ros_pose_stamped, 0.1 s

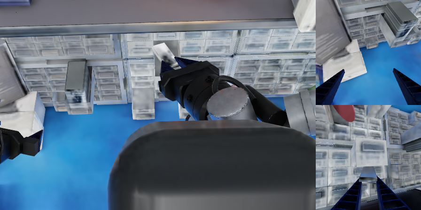R 520 -30 289, 82 30 -48, -34 94 1, 29. L 432 317 182, 76 -23 -61, -27 -96 2, 103. Camera -24 21 944, 55 -2 -83, -4 -100 0
right_pose: {position: {x: 0.5203, y: -0.0300, z: 0.2891}, orientation: {x: -0.143, y: 0.849, z: 0.093, w: 0.500}}
right_gripper: {position: 0.0289}
left_pose: {position: {x: 0.4322, y: 0.3173, z: 0.1823}, orientation: {x: 0.888, y: -0.118, z: 0.439, w: 0.069}}
left_gripper: {position: 0.1034}

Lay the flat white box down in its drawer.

right_pose: {position: {x: 0.5216, y: -0.0330, z: 0.2892}, orientation: {x: -0.139, y: 0.850, z: 0.092, w: 0.499}}
right_gripper: {position: 0.0187}
